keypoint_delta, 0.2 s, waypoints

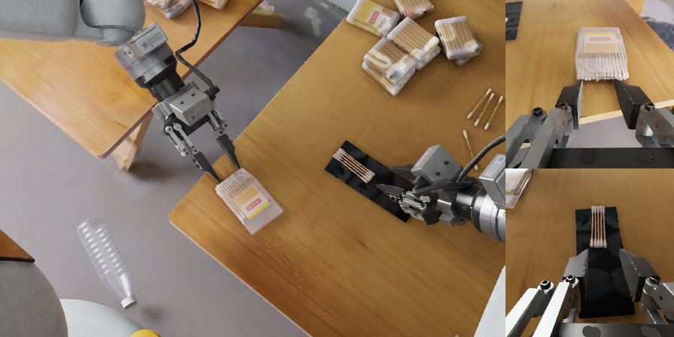R 204 939 372, -56 67 49, 65 0 76, 34. L -41 966 397, 56 49 -67, -77 0 -64, 36. Camera 974, 0 92 38, 100 0 0

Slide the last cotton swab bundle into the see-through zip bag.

R484512510500500499500501499 L500500500503500503496500497
